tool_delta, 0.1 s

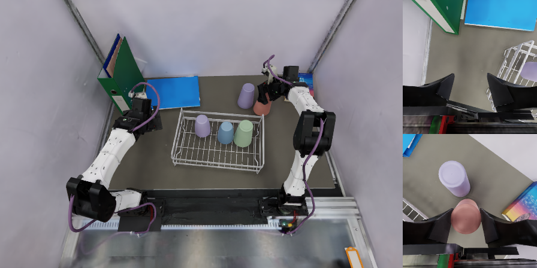R 288 823 683, -41 67 61, 83 -1 56, 69. L -272 763 480, -21 73 65, 97 6 24, 86. Camera 944, -3 87 49, 100 4 0

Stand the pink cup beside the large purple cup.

R497498513502501501471 L500500500
